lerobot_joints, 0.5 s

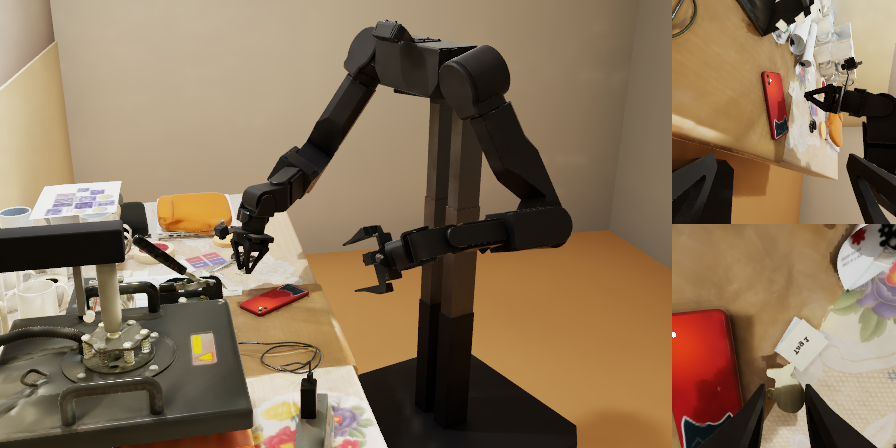R joints -29 16 52 -85 -30 -35 76, 558 -86 66, 27 5 -96, 20 -98 1, 30. L joints -18 -21 6 110 81 4 -55, 420 201 146, 57 -71 -42, 0 -51 86, 100. Torso joints 40. Base. Camera 1202 1498 798, -46 -82 -34, -87 49 0
{"right_j1.pos": -28.6, "right_j2.pos": 15.6, "right_j3.pos": 52.3, "right_j4.pos": -84.6, "right_j5.pos": -30.1, "right_j6.pos": -35.4, "right_j7.pos": 76.0, "right_grip.pos": 30, "left_j1.pos": -18.0, "left_j2.pos": -21.1, "left_j3.pos": 6.0, "left_j4.pos": 110.1, "left_j5.pos": 81.2, "left_j6.pos": 3.6, "left_j7.pos": -55.3, "left_grip.pos": 100, "t1.pos": 40.0, "forward.pos": 0.0, "left.pos": 0.0, "turn_left.pos": 0.0}

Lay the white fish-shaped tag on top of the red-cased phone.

{"right_j1.pos": -30.5, "right_j2.pos": 14.2, "right_j3.pos": 60.2, "right_j4.pos": -86.1, "right_j5.pos": -32.1, "right_j6.pos": -31.1, "right_j7.pos": 74.5, "right_grip.pos": 24, "left_j1.pos": -18.0, "left_j2.pos": -21.1, "left_j3.pos": 6.0, "left_j4.pos": 110.1, "left_j5.pos": 81.2, "left_j6.pos": 3.6, "left_j7.pos": -55.3, "left_grip.pos": 100, "t1.pos": 40.0, "forward.pos": -0.1, "left.pos": 0.0, "turn_left.pos": 0.0}
